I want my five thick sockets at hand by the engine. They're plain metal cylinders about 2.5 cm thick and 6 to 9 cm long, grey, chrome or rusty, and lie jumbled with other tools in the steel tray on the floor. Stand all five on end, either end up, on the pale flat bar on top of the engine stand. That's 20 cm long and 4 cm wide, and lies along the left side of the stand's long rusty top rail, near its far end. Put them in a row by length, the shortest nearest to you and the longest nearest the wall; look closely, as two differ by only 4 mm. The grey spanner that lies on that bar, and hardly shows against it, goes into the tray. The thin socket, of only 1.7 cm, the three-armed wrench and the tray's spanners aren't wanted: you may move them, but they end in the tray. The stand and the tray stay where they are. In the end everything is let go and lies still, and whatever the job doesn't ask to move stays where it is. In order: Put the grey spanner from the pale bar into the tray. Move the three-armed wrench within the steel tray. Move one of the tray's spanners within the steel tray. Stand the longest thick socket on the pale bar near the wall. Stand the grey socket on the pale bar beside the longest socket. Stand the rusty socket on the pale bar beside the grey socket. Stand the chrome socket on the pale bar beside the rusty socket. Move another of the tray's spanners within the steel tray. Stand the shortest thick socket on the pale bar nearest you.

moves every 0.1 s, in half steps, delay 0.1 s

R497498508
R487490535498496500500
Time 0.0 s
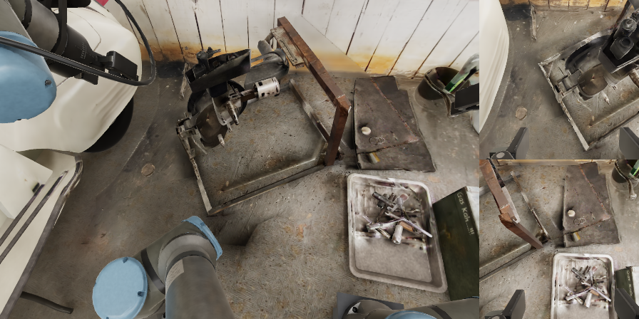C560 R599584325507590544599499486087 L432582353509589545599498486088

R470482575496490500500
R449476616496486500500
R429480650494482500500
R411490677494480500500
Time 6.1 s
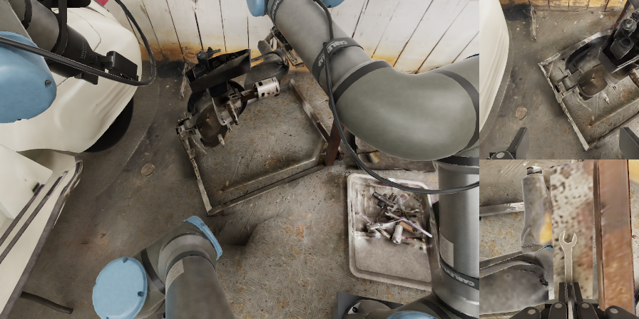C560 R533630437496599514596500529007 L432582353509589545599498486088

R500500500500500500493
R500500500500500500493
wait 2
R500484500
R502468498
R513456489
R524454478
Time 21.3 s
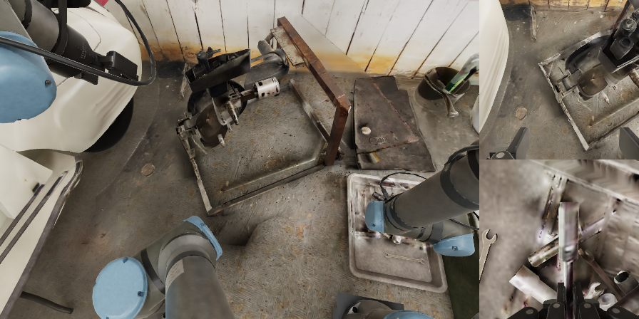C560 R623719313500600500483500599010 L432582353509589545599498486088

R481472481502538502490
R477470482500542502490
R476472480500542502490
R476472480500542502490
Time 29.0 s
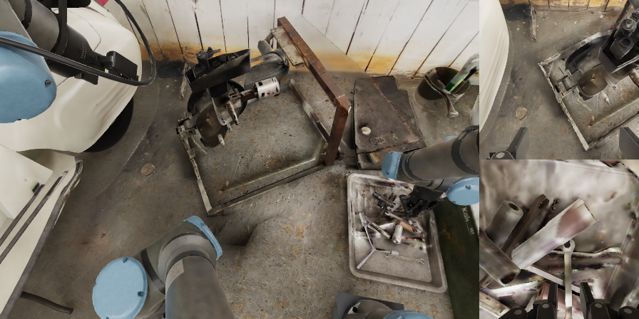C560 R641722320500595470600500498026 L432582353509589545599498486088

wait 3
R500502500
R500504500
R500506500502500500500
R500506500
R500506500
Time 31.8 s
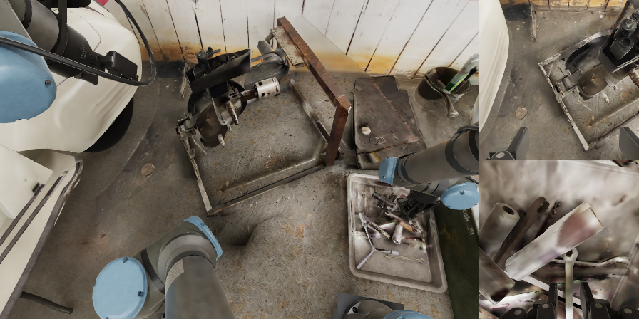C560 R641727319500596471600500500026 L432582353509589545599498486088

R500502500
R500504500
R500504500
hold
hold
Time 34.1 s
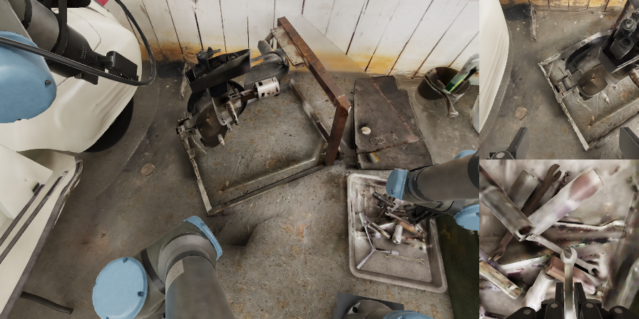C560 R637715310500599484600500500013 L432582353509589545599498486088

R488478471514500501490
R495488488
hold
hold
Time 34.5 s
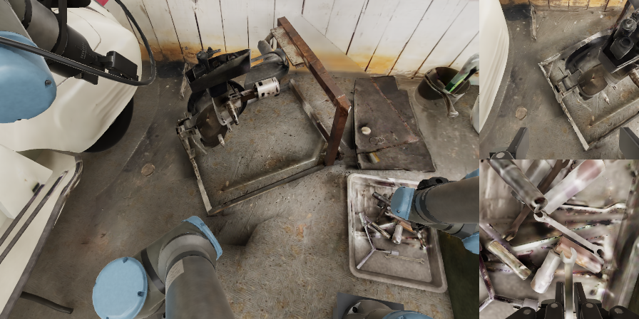C560 R635711305499600493600501500013 L432582353509589545599498486088

hold
R504508494
R508532475504500500490
R512560447506500500490
R512576423508500499490
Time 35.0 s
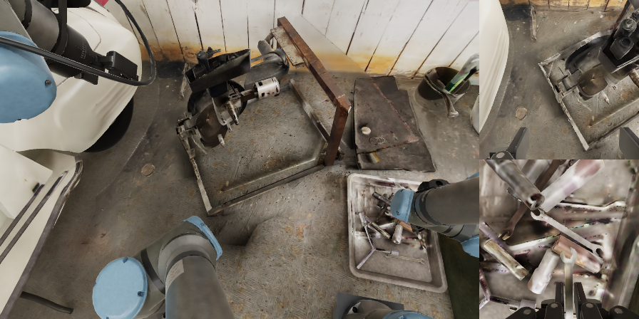C560 R636714303499600494600501500013 L432582353509589545599498486088

R510574415508500499490
R504558421508500499490
R500536444
R498516472
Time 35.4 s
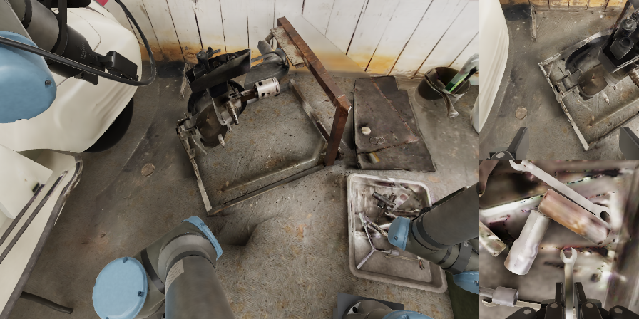C560 R638726289500600499600500500013 L432582353509589545599498486088

R499506492
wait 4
R500502498
R500504500
R500504500
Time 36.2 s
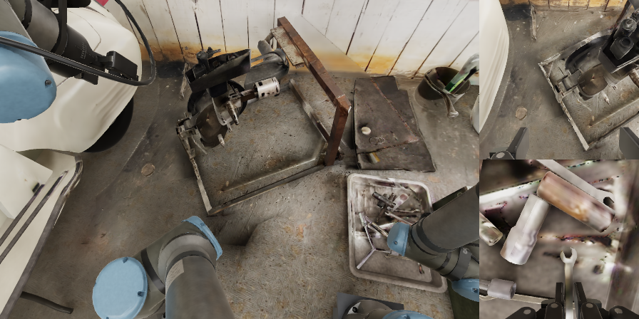C560 R638728287500600500600500500013 L432582353509589545599498486088

R500504500
R500504500
R500504500
R500504500
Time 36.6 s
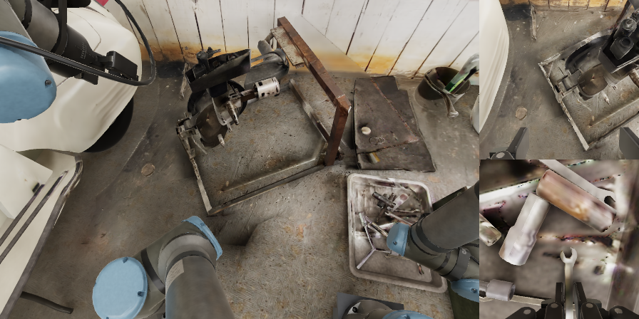C560 R638728287500600500600500500013 L432582353509589545599498486088

hold
R500504500
hold
R500504500
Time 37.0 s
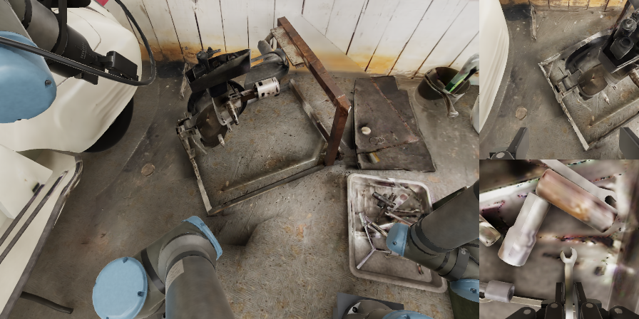C560 R638729287500600500600500500013 L432582353509589545599498486088

hold
hold
hold
hold
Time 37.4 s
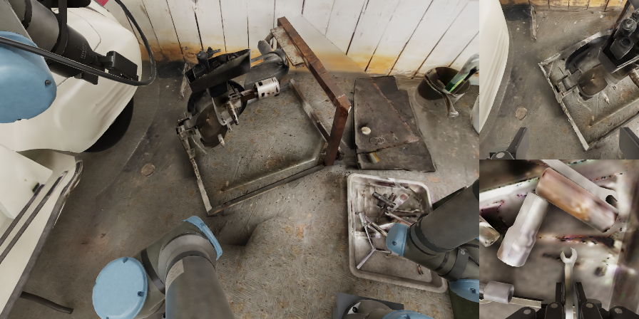C560 R638729287500600500600500500013 L432582353509589545599498486088

R500500500500500500514
R500500500500500500512
R500500500500500500512
hold
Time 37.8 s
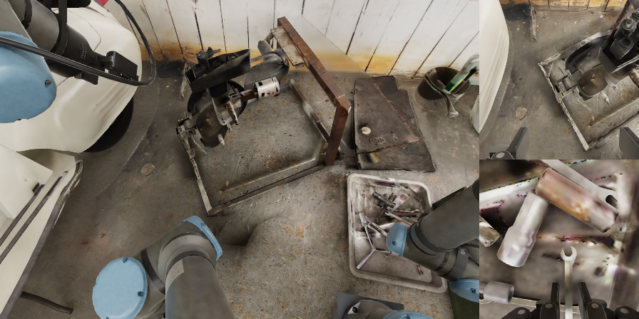C560 R638729287500600500600500500023 L432582353509589545599498486088

R500480500
R500460500
R501446516498506502500
R502448530494514504500
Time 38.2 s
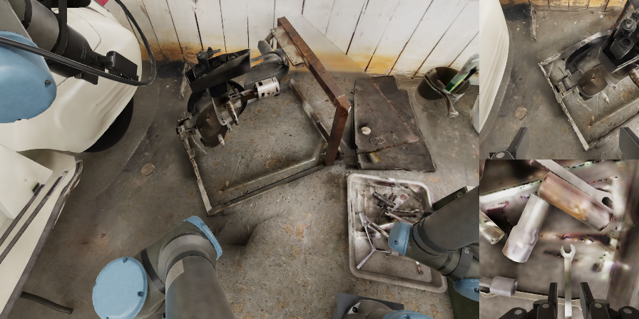C560 R638725287500600499600500499025 L432582353509589545599498486088

R505446560489526509500
R506444576487532511500
R507440590485536513507
R507440588485536513506
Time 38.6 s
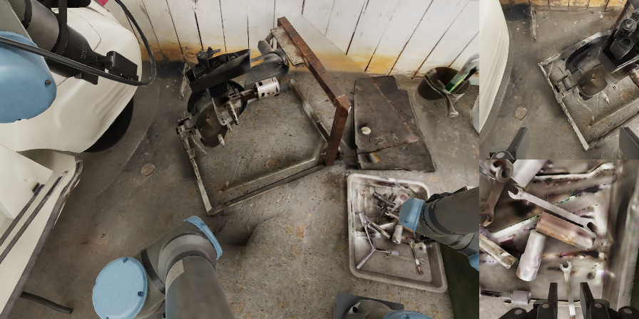C560 R639716297493600493598505483025 L432582353509589545599498486088

R505442586485534513508
R504446582487534513500
R503456566489528511500
R504464552490522507500
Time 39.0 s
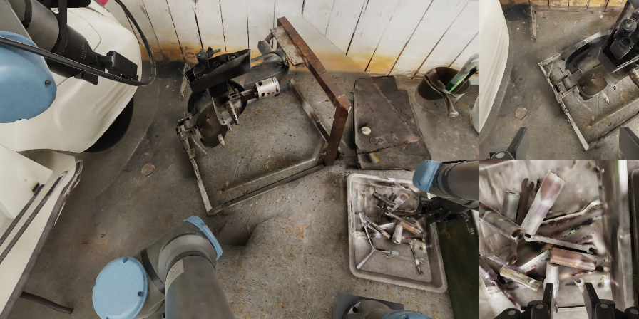C560 R640706313483598486592511462034 L432582353509589545599498486088

R502482524494512502500
R501494510
hold
hold
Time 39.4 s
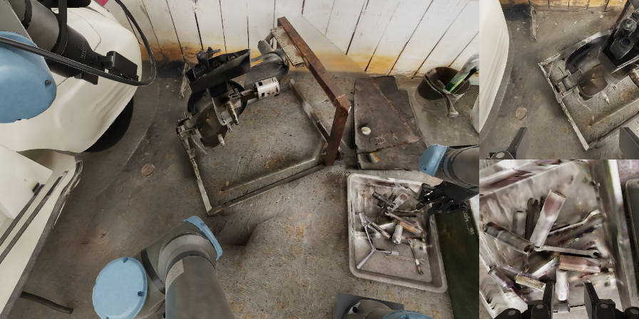C560 R640702317480597485588511454034 L432582353509589545599498486088

hold
R499508510496504502500
R502526532488520507500
R505550562477538512500
R506572578467554513500
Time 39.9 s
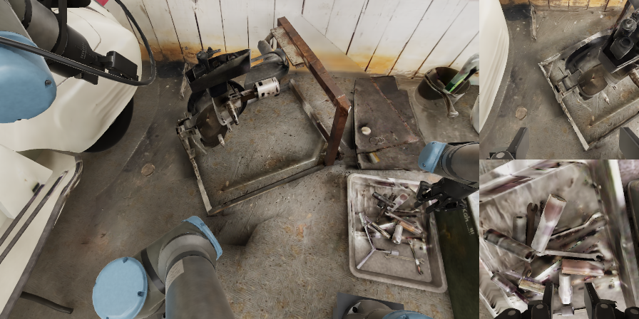C560 R640705321476595482584511448034 L432582353509589545599498486088

R506584580461556513500
R503580566463550511500
R501556542474534506500
R499526516488516503500
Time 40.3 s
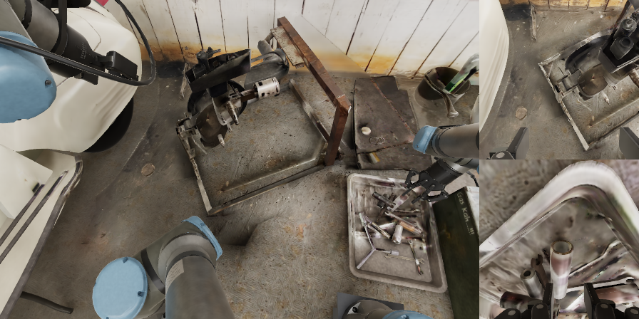C560 R641719334461588472562502422034 L432582353509589545599498486088

R500506504
hold
hold
hold
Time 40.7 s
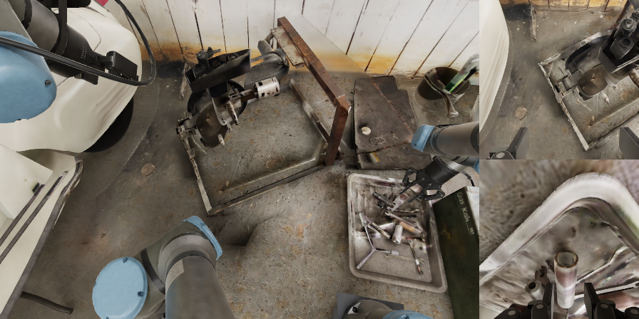C560 R641721335459587471559500419034 L432582353509589545599498486088

hold
R500502498
R500504498
R500506498
R500506498500500498500
R500506498
R500506498
hold
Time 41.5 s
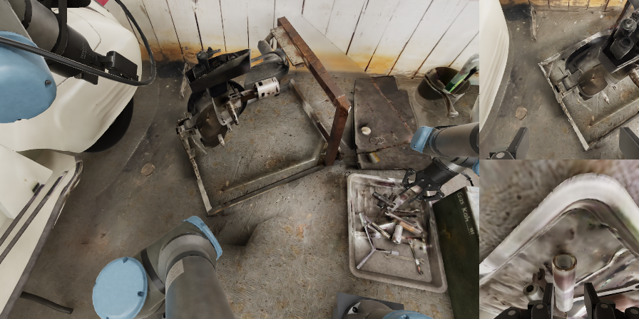C560 R641722335460587471559500419034 L432582353509589545599498486088

R498504500
R498504500
R498506500
R498506500
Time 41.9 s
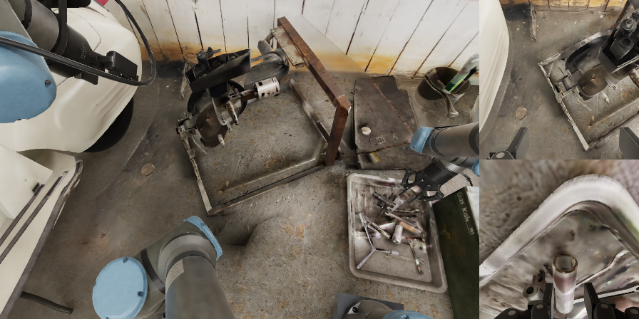C560 R641723335460587471559500419034 L432582353509589545599498486088

R498506500
R498506500
R500506500
R500506500
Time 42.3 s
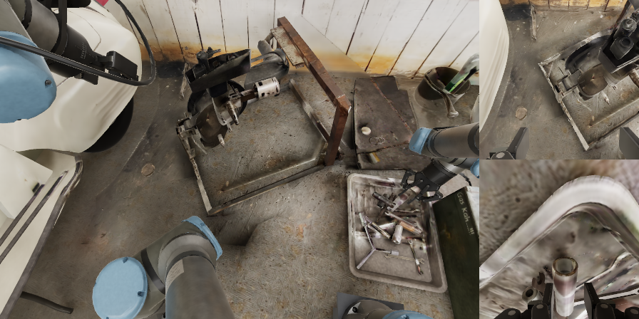C560 R641724335460587471559500419034 L432582353509589545599498486088

R500506500
R500504502
R500504502
R500504502
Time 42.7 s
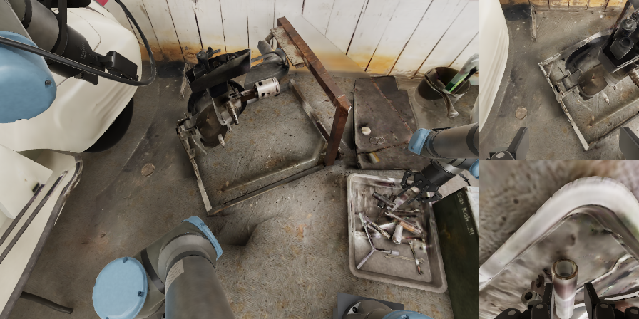C560 R641725335460587471559500419034 L432582353509589545599498486088

R500506500
R500500500
R500500500
hold
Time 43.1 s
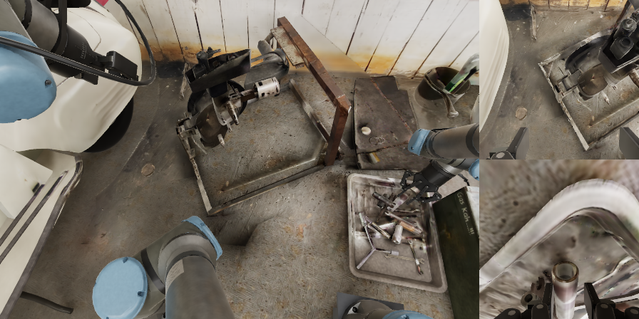C560 R641725335460587471559500419034 L432582353509589545599498486088

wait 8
R498502502
hold
R498504502
R500504500
R500506500
R500506500
R500508500
R500506500
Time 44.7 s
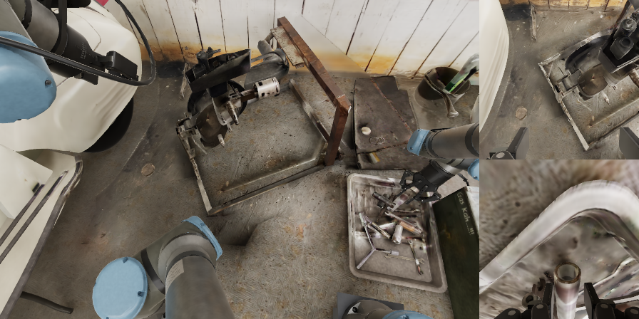C560 R641726335460587471559500419034 L432582353509589545599498486088

R500506498
R500506498
R500508498
R498506498
R498504498
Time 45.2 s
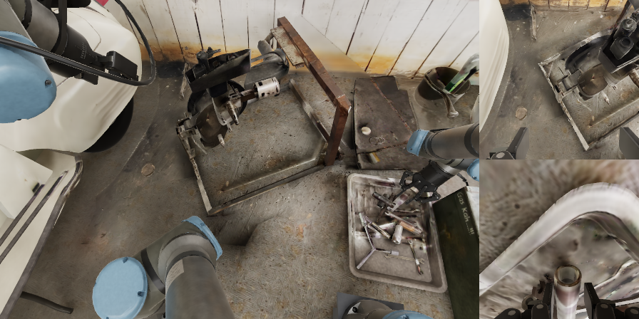C560 R641726335460587471559500419034 L432582353509589545599498486088

hold
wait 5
R500500500500500500466
R500500500500500500466
R500500500500500500468
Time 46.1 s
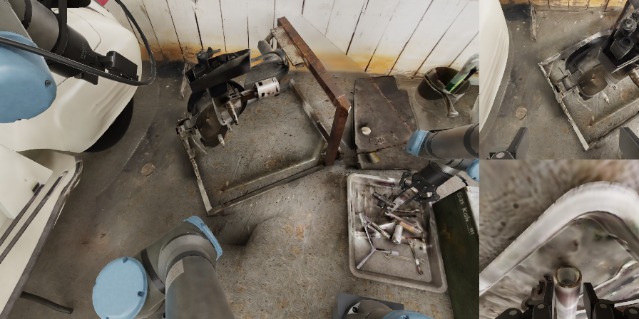C560 R641727335460587471559500419029 L432582353509589545599498486088

R500500500500500500473
R502500500500500500473
R500500500500500500473
R506498494
R511498485
R516492479
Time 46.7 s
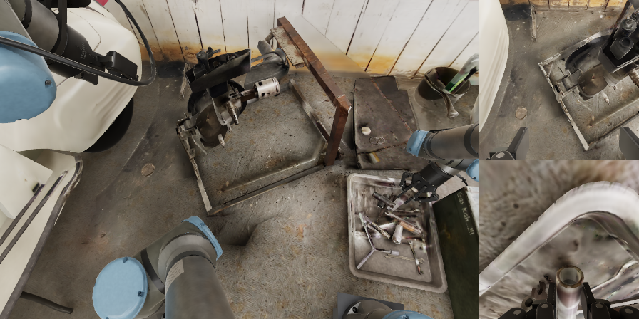C560 R641727335460587471559500419027 L432582353509589545599498486088

R516486479
R509466489
R504450498
R498440500
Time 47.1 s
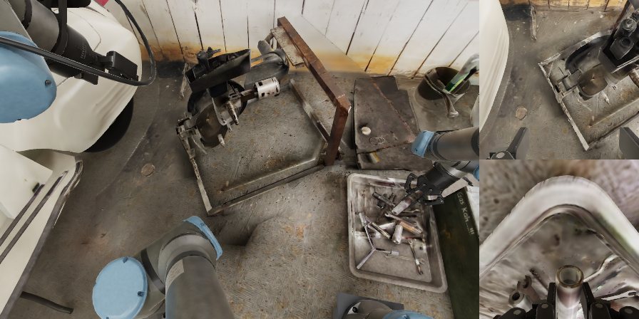C560 R643724332460587470559500419027 L432582353509589545599498486088

R492440499504498500490
R476426496512490499490
R460414495522484498490
R447400492528480498490
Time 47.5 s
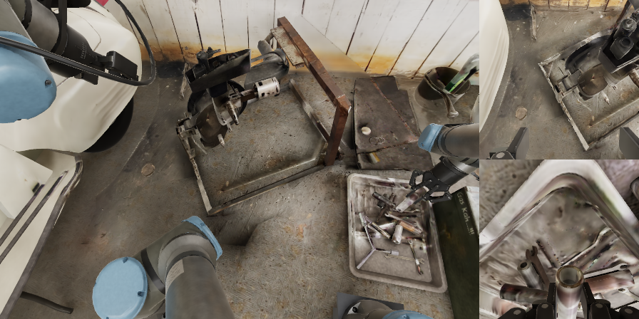C560 R640712331461588473562503421027 L432582353509589545599498486088

R441396490528478498490
R439390491528476498490
R439392491530476498490
R439392491530478498490
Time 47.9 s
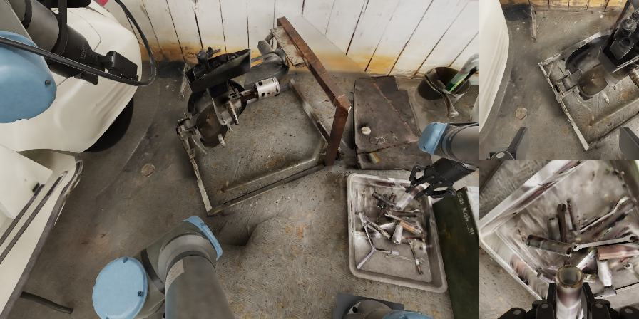C560 R630694329465592483572515432027 L432582353509589545599498486088

R439392491530478498490
R439390491528478498490
R439390491530478498490
R437392489530478498490
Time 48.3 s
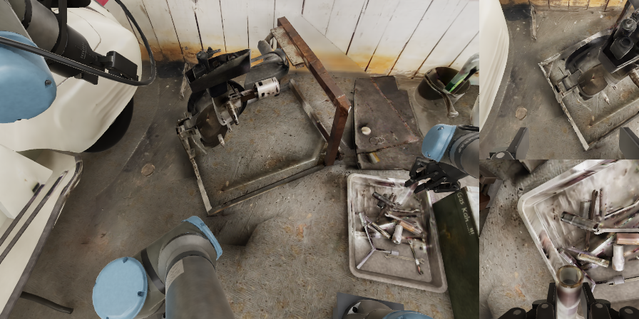C560 R619674327468595496581525446027 L432582353509589545599498486088

R437392489530478498490
R437392491528476498490
R437392489528476498490
R437392489528478498490
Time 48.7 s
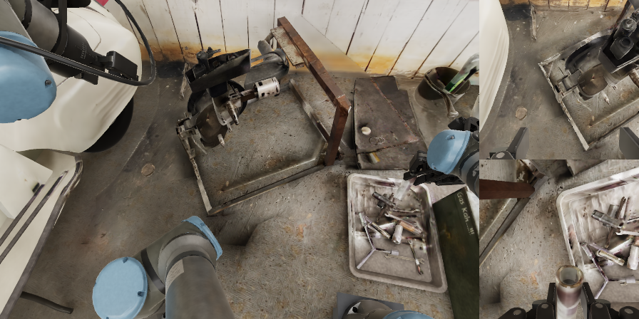C560 R608655325469595509588532464027 L432582353509589545599498486088

R437392487530478498490
R441396488528478498490
R443402488528478498490
R455422491520484498490
